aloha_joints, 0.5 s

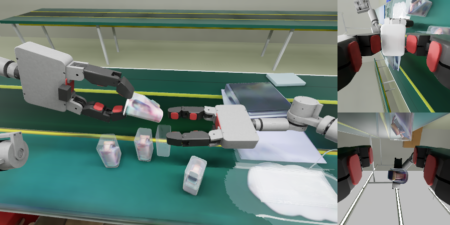R joints -22 53 7 -66 -9 -58 -104, 547 -6 163, 4 100 -4, -100 4 -1, 106. L joints -147 -79 87 -86 -88 112 126, 532 132 280, -1 -93 -38, 0 38 -93, 38. Torso joints 413. Base. Head 0 42. Camera 134 2 601, 74 0 -67, 0 -100 -1
[-2.560, -1.371, 1.514, -1.503, -1.536, 1.948, 2.207, 0.36, -0.376, 0.928, 0.127, -1.158, -0.153, -1.013, -1.810, 1.00, 0.413, 0.000, 0.000, 0.000, 0.000, 0.734]

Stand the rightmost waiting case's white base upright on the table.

[-2.560, -1.371, 1.514, -1.503, -1.536, 1.948, 2.207, 0.27, -0.134, 0.898, 0.091, -1.256, -0.151, -0.991, -1.597, 1.00, 0.413, 0.000, 0.000, -0.001, 0.000, 0.732]
